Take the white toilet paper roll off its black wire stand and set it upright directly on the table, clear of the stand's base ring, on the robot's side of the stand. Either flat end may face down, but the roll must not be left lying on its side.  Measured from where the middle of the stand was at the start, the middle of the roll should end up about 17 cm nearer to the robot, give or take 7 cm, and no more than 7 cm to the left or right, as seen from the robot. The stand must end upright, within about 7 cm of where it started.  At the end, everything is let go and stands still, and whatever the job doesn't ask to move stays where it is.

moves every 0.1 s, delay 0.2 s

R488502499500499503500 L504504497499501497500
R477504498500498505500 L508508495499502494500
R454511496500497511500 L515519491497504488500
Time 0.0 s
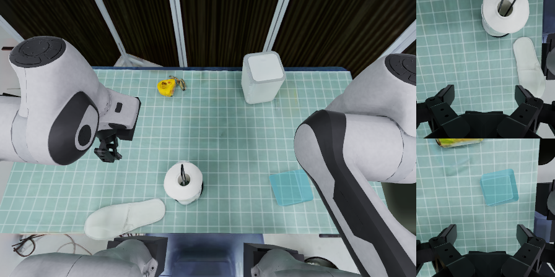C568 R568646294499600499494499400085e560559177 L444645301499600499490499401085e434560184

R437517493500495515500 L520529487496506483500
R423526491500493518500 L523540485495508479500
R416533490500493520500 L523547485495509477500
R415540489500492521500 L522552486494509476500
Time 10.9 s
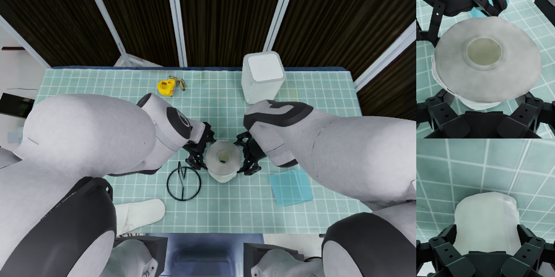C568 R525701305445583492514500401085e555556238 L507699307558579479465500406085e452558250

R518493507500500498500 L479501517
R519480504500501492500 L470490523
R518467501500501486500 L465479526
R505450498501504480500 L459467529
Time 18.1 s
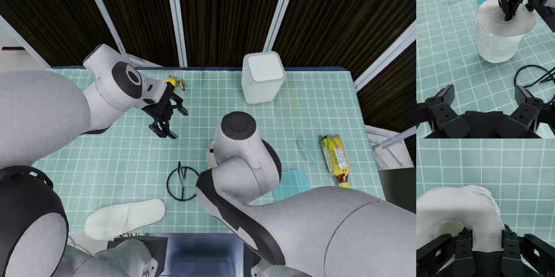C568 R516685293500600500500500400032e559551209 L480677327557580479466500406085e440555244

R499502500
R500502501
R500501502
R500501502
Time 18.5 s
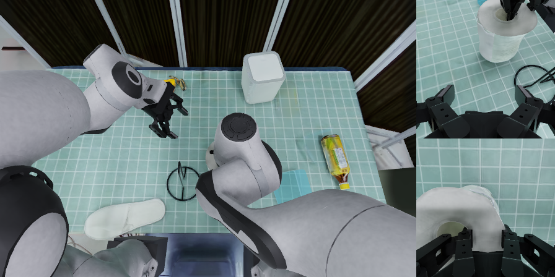C568 R516685292500600500500500400032e560551208 L480677327557580479466500406085e440555244

R500501502
R500501502
R500501502
R498499493500504500490
R495497484500507500490
R488495465500515499490
R482492448500522499490
R474490435501526499490
R471489430502528498490
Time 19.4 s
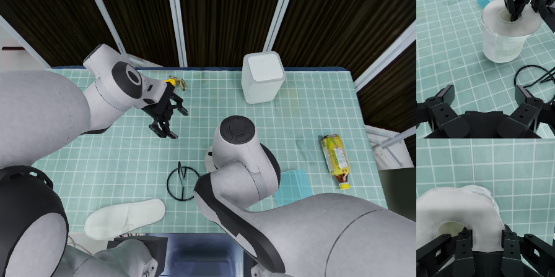C568 R513685286499600498488498401032e560552205 L480677327557580479466500406085e440555244

R468491431503530498490
R466493434503531498490
R466499442503530498490
R465503448503528498490
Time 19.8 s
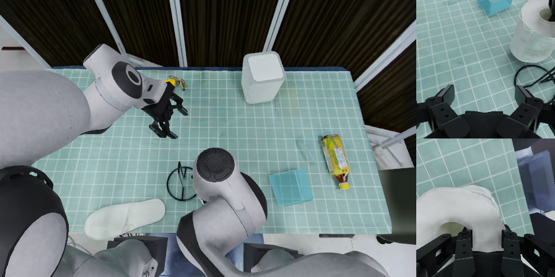C568 R500684265499600497460497408032e563553194 L480677327557580479466500406085e440555244

R469510459502524498490
R471514468502522499490
R474518479502517500490
R476522486501514500490
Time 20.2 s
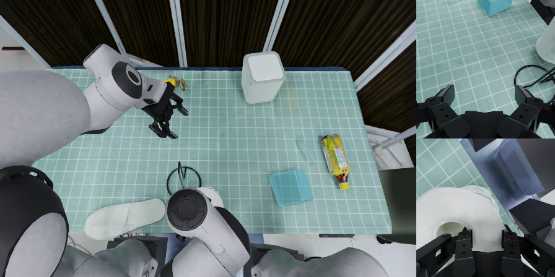C568 R491685250500600499439500421032e564555188 L480677327557580479466500406085e440555244

R481524491499509500490
R485524494498507500490
R489520498497505500490
R491517500498504500490
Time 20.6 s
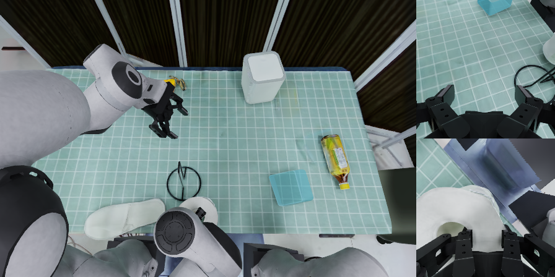C568 R487690246500600502431501427032e561554190 L480677327557580479466500406085e440555244

R492512501499503500490
R492510501
R493507501500502500533
R493506501500502500533
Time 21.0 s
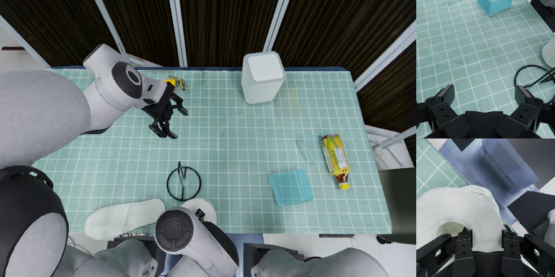C568 R486693245500600500430500428033e558553194 L480677327557580479466500406085e440555244

R493505501500502500533
R494505501500502500527
R494505501500502499516
R495506501499502499505
